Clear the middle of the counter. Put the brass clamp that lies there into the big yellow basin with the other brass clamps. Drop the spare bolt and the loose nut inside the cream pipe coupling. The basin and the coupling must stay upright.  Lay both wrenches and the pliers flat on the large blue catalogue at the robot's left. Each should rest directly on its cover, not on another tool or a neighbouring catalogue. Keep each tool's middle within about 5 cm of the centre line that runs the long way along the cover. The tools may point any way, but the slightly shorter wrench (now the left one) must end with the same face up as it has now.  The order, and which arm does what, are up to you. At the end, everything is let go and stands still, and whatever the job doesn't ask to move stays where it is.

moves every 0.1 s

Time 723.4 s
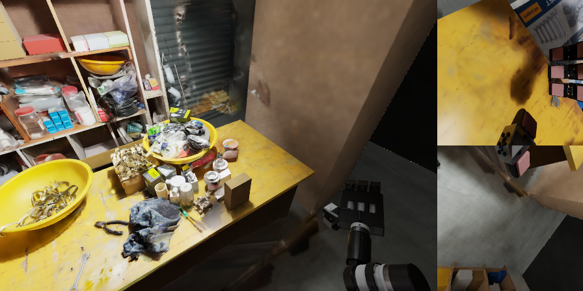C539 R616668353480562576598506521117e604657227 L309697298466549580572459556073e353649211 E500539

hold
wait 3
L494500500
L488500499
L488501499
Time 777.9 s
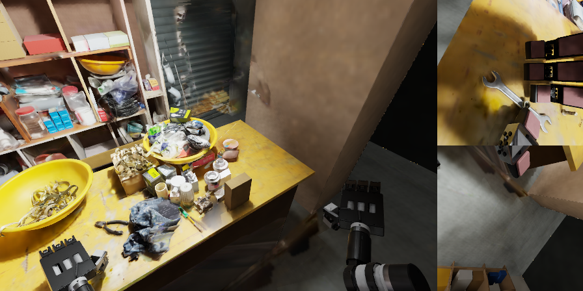C539 R616668353480562576598506521117e604657227 L377702326505559580599487504018e371658235 E500539

hold
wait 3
L500499500
L501498500
L502499500
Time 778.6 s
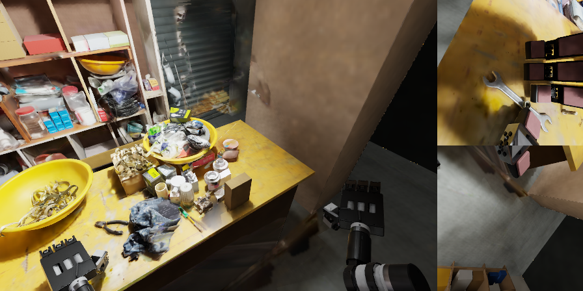C539 R616668353480562576598506521117e604657227 L378702326505560580599487503019e371658235 E500539

hold
L501501500
hold
hold
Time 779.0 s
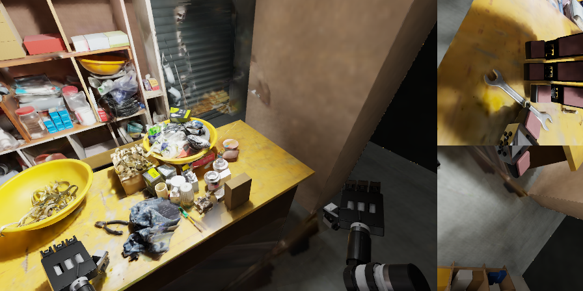C539 R616668353480562576598506521117e604657227 L378703326505559580599487503019e371658235 E500539

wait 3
L500501500500499500510
L500501500500499500510
hold
L501500499
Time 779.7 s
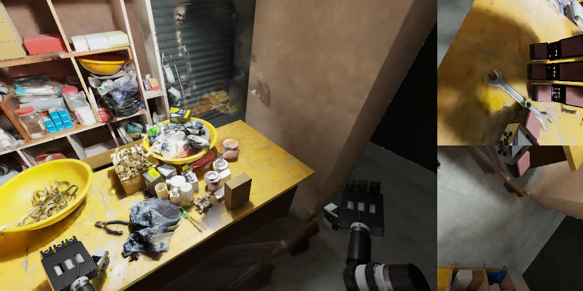C539 R616668353480562576598506521117e604657227 L378703326504559580599487504028e372658235 E500539

L501501499
L501502500
L501503500
L500503500
hold
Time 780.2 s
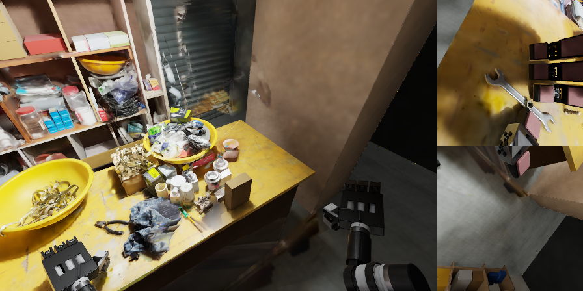C539 R616668353480562576598506521117e604657227 L378703326504559580599487504028e372658235 E500539

hold
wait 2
L501500499500500500491
L501500499500500500491
hold
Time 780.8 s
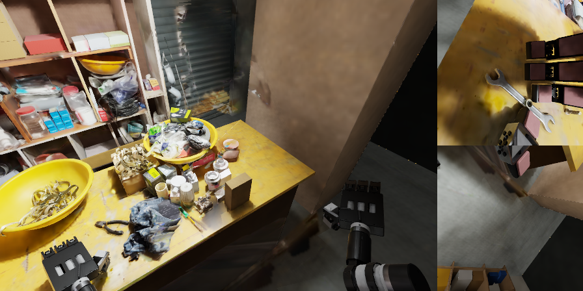C539 R616668353480562576598506521117e604657227 L378704326504559580599487504019e372658235 E500539

hold
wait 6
L499498500
L499495500
L500491500
